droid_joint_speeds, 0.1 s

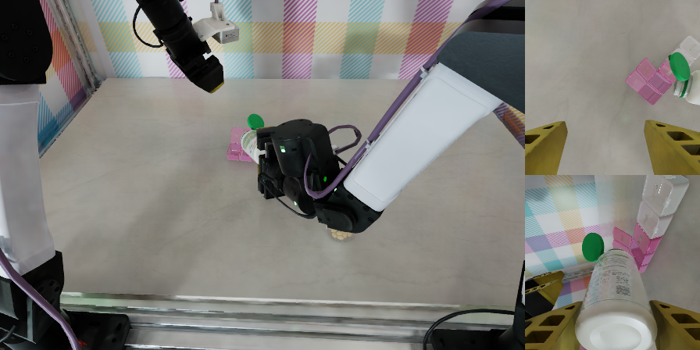R joints 57 111 39 52 28 108, 319 34 90, 85 43 -30, -32 -2 -95, 49. L joints -15 115 106 -58 9 37, 452 154 168, 32 -26 -91, -79 -60 -11, 63. Camera -150 5 479, 72 5 -69, 5 -100 -1

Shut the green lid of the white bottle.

[0.01, -0.02, 0.01, -0.07, 0.03, 0.02, 0.58, 0.00, 0.05, -0.01, -0.12, 0.01, 0.02, 0.34]
